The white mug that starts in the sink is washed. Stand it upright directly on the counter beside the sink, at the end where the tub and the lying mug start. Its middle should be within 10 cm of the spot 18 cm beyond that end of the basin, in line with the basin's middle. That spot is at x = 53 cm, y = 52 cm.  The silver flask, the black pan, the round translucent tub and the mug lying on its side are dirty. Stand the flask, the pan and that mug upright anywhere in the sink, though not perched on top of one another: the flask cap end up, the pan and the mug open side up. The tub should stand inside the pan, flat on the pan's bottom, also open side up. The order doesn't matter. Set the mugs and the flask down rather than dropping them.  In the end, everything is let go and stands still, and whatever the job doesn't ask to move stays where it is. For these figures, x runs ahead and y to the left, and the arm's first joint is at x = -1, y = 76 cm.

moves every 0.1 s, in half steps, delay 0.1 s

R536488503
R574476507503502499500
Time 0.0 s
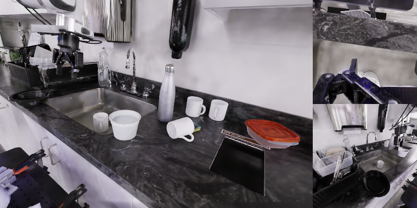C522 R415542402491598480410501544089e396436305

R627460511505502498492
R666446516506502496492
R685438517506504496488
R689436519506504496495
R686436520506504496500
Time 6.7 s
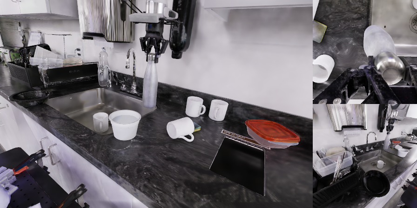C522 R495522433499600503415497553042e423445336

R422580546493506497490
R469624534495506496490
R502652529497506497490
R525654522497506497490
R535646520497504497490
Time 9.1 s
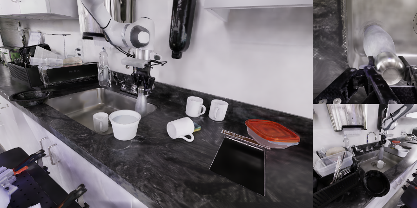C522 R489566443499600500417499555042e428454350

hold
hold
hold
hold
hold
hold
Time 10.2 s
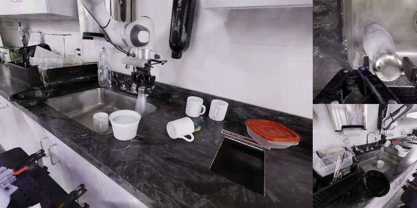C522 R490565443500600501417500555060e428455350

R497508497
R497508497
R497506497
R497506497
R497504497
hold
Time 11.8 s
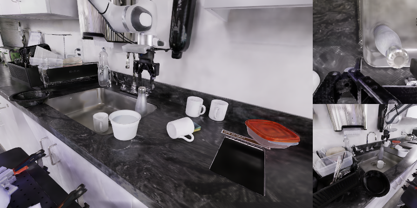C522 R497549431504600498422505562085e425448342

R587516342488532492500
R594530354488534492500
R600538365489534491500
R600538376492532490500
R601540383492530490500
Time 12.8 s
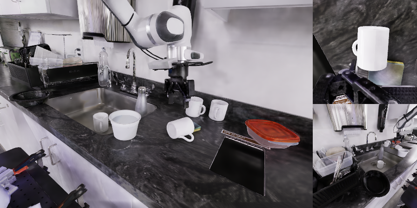C522 R531559384510598482449520584089e432448335

R514504493
R508502501
R507500503
R507500503
R507500503
R507502503
R506502501
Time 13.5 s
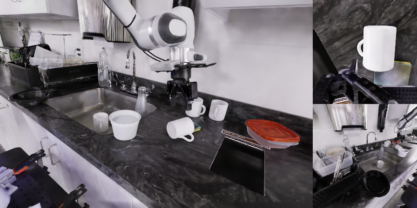C522 R532560383511598483450520584089e433448335

R504502500
R504500502
hold
hold
hold
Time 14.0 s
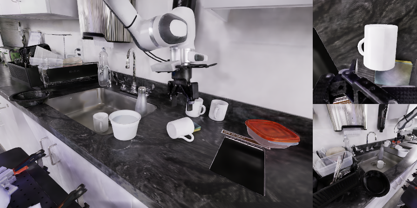C522 R533560383511598483449520584089e433448335

hold
hold
hold
R501532494
R504566486
R507594484
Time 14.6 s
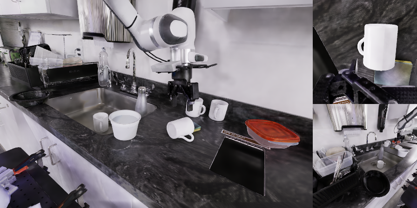C522 R534564383511598482449521583089e435450336

R507608479
R504596482
R501576487
R498542495
R494518499
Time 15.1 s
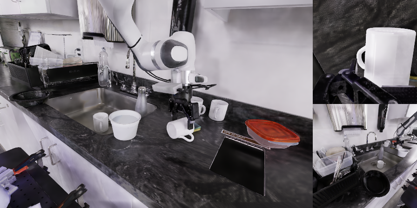C522 R535580379511598481448522583089e439454340

R492502503
R492496503
R490496502
R491496500
R491498500
R490498498
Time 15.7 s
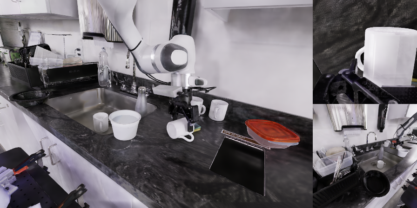C522 R536580380511598482448521583089e440455340

R490496498502502501460
R493496497500502500460
R496496498500500500460
R498498499500500500460
R500500500500500500460
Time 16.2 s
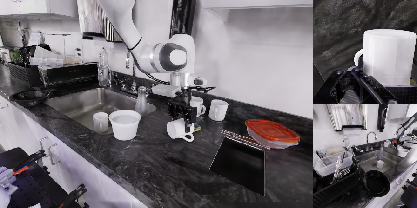C522 R534580380510598483449520583070e440454340

R500498500500500500460
R500498500500500500460
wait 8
R491476496
R480452491
R466436483498498499490
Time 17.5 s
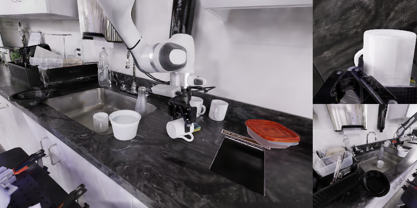C522 R534578380511598484449520584070e438452338

R455428473498494499490
R434450457496486500490
R421474442496476500490
R419512442494474499490
R427538447496472498490
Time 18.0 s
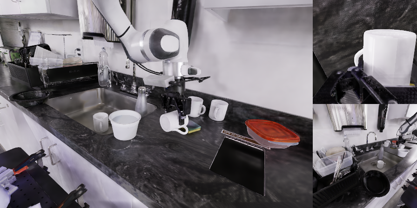C522 R524571375511598485442519579070e431446332

R451546463496480498490
R473544477497486497490
R494530489497492497490
R507522494497496497490
R512514497
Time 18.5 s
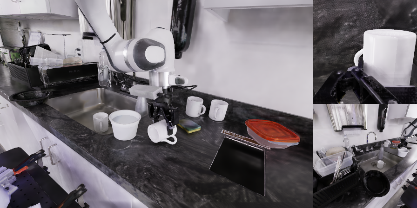C522 R516579370512598486436518574070e428444328

R516512498
R518512499
R518510499
R518508499
R518508499
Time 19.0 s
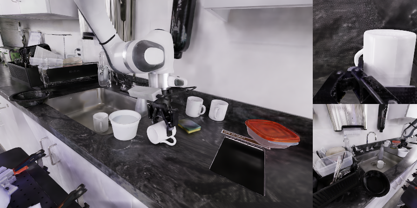C522 R515579370512598486436518574070e428444329

R518508499
R515506500
R513504501
R510502502
R507502503
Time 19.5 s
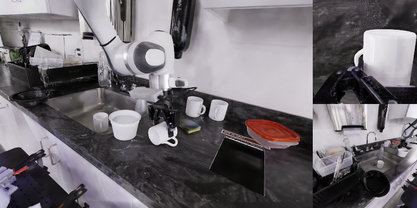C522 R517580370513598485435520573070e429445329

R504502502
hold
hold
hold
R496502498
R496502498500500500519
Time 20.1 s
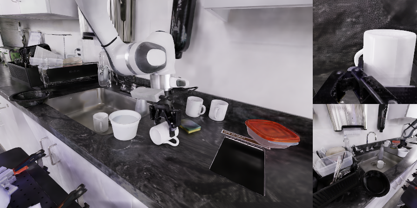C522 R518580370514598485435520573070e429445330

R496502498500500500519
R496502498500500500519
R496500500500500500514
R497500501500500500505
R497498501
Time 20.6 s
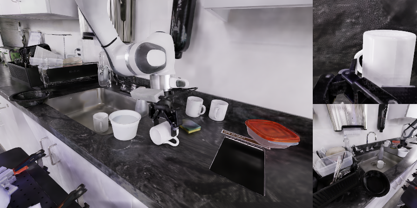C522 R518580370514598484435521573089e430445331

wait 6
R497494497490504513500
R495492496480506526500
R496488498464512541500
R500490509456514555500
R504498520452514564500
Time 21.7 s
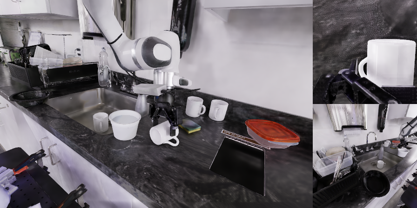C522 R515576366494594465437523574089e435452337

R509508524450514567500
R510520526451514570500
R513526525451516570500
R516530529461514563500
R529524537469512554500
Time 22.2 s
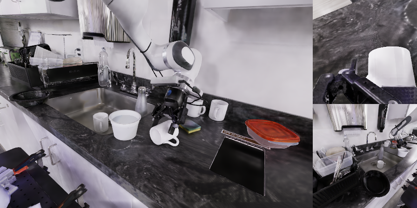C522 R512575363461570440436527572089e447467350

R500500500500500500500
R500500500
R496502498
R496502500
R496502500
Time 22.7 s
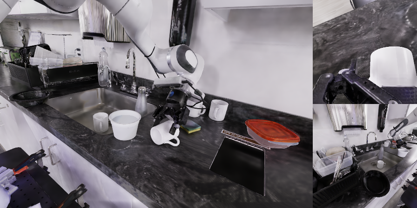C522 R513575363462569439436528572089e450472352

R498494514
R498486528
R508492536499502508500
R519500541494506517500
R525512542492510527500
R531528543492512533500
R531534538494510537500
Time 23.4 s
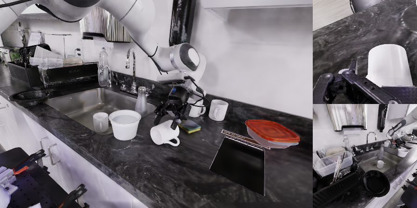C522 R514572367456563436437529572089e454481354

R531536534497510536500
R524532529500508529500
R525522531507504519500
R526508536515500507500
R514496533518498504500e510522493
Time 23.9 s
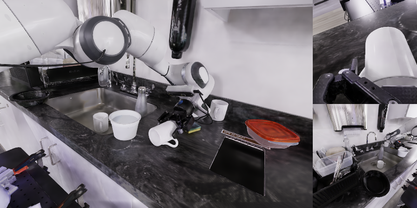C522 R517579367444550434437526573089e464505356

R496496518515500505500
R488502508512502508500
R487506505512502508500
R487506505512502508500
R488504508512502508500
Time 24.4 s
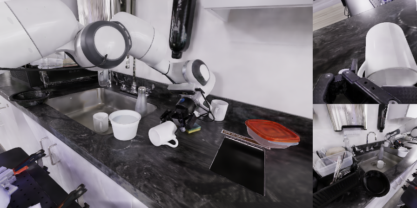C522 R517578367444551435437525574089e464506356

R487502509512502508500
R489502510512500508460
R489502510512500508460
R492502507508500506460
R496500505506502505460
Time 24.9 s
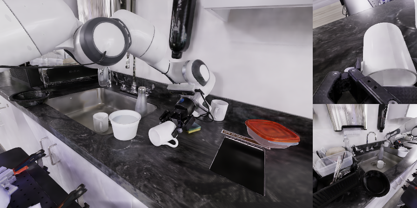C522 R516578368443552436436521574071e464505356

R497502501503502503460
R498502499503500503460
R498502499501500503460
hold
hold
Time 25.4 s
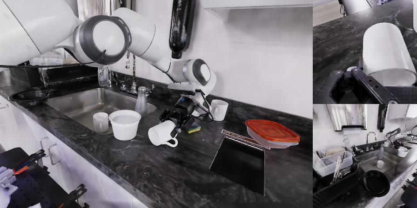C522 R516578369442553438437519575071e464503356

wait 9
R502504501
R502468501502502495490
R504434500504502491490
R498396514509506480490
R492362527511510470490
R463344558518516455490
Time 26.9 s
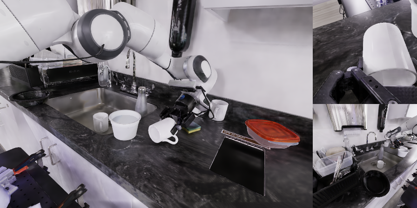C522 R516571370444557440438519576071e460495355

R435338581520520445490
R403360599524524436490
R378382605527526431490
R362430602530528428490
R351470593530530428490
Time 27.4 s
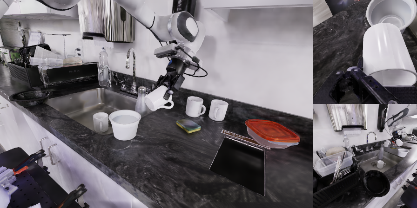C522 R507549395466585459456525586071e442465350

R346520575531532431490
R347558563531532431490
R361586550532530429490
R373594548534528425490
R391606538535526428490
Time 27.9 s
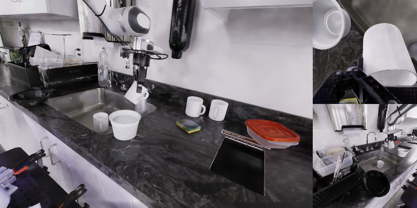C522 R482560416503598480483521596071e420446341

R405612532535524432490
R436576515529516454490
R461586498527514460490
R490550493521512472490
R500570489521512468490
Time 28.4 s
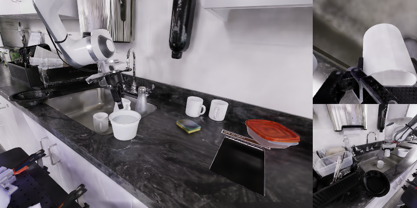C522 R468582420536593492499508600071e413446342

R501556494518510475490
R505576485519510473490
R511590476519510473490
R515588476515506481490
R513580480511504490490
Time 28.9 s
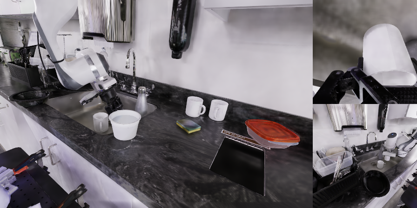C522 R468597415549587497505501600071e413450350

R511560494509502495490
R511540509508500497490
R511522518508498497490
R510512522508498497490
R509502519506498496490
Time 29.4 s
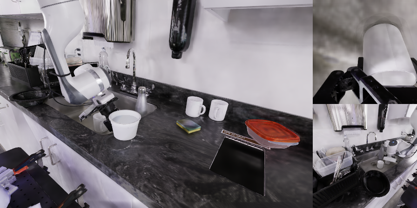C522 R469609412550587497507500600071e413456358

R508498517506498496490
R508494517506498496490
R508494512505498498490
R508494512505498498490
R506494511
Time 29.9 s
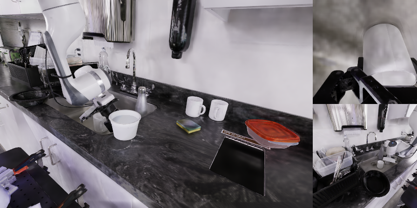C522 R469609413550586497507499600071e413457359

R507494510
R507494510
R505494509
R503492508
R502494505
R501494503
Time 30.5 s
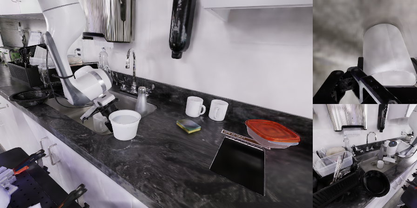C522 R470609414551586499506497600071e413457360

R500496500
hold
hold
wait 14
R499500497500500500518
R499500497500500500518
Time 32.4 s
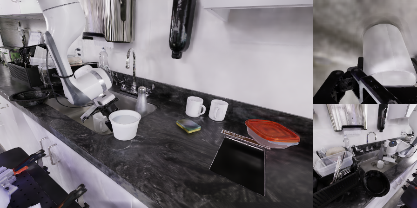C522 R470609415551586500506497600071e413457360

R501500498500500500518
R501500498500500500512
R499502497
R500504496
R499504497
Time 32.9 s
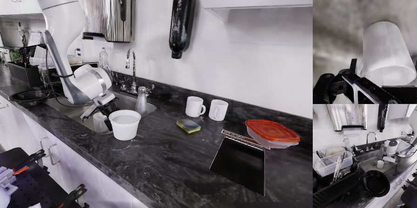C522 R470608415551586500505497600088e413457359

R501504498
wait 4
R493474501
R487446501
R478422499
R471404496
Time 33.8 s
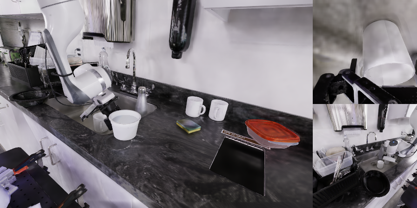C522 R469604415551586501506495600088e412454356

R436408495498488505500
R403416496498476510500
R363426498499456517472
R336430499500442520472
R326434501502430525460
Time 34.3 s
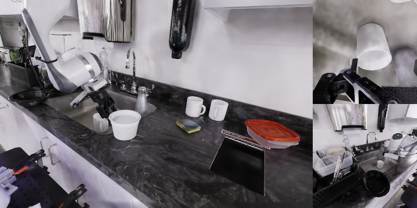C522 R449590419543589513485493599072e409444340

R328436502505424528470
R339440502507422529479
R347442504507420529488
R352444503507418527500
R351446505509416528500
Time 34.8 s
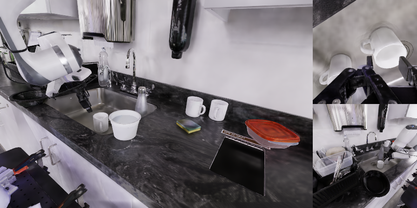C522 R422581421516594530446482583046e406439327

R336444508511410529500e493486433
R318440510512400532500e515488437
R293436508515392535500e535492441
R265432506515384540500e550496452
R255436499512388541500e552498462
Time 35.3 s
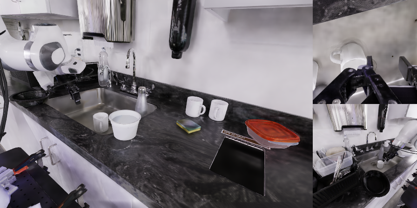C522 R407574425499593536426475563046e405438321

R250440495510394542500e551500475
R274446495507410538500e541502486
R314450500508432532500
R384462505506456520500
R447476505504478511500
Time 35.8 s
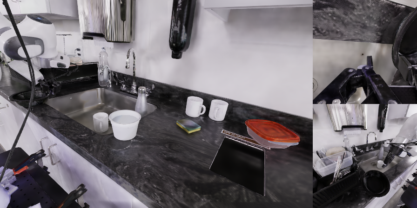C522 R374567424469589532412460526046e409437318

R482486505503488508500
R490488507501492507500
R490488507501494507500
R488488508501494507500
R489490506502496505500
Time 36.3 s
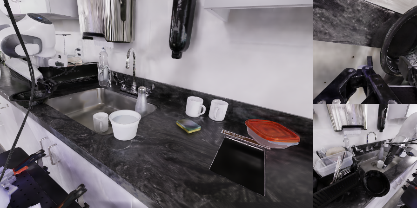C522 R373566425466588531412458522046e410437318

R491494505
R497498503
hold
hold
hold
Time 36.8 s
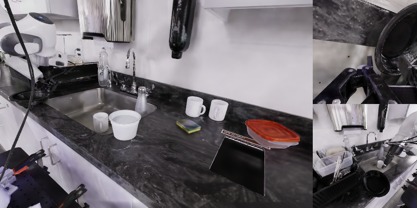C522 R372565425464588532412456521046e409437319

hold
R494524508
R485548519
R479566528
R481578537500498491500
R488570541500498485500
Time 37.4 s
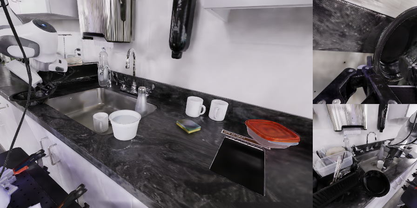C522 R366572426458585531416451521046e399439324

R498564539501500483500
R507548527500500485500
R512534517499500487500
R514522508498502490460
R512514503499502493460
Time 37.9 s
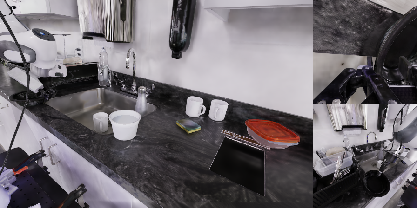C522 R365577430462587532413455519044e384441329

R511512500498502495460
R509512500498502495465
R509512500498502495475
R507510499497502497484
R507510499499502497486
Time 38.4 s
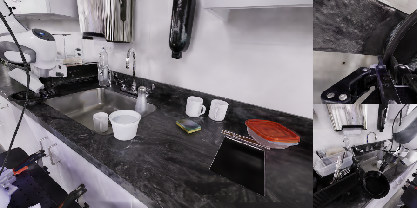C522 R365578431463587532412456519014e382442330

R508510497499502497486
R508510497499502497486
R509508495
R509508495
R509508495
R509508495
R509508495
R509508495
R509508495
R509508495
R509508495
R509508495
R509508495
R509508495
R514484484
R519460473
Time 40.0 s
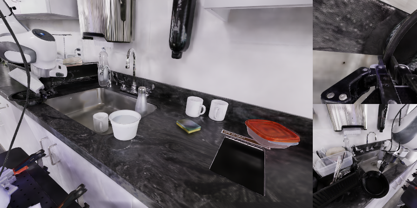C522 R366578431463587532412456520014e385441329

R524444456
R520432441
R532430420501502513490
R548430408503502517490
R578432439505502518490
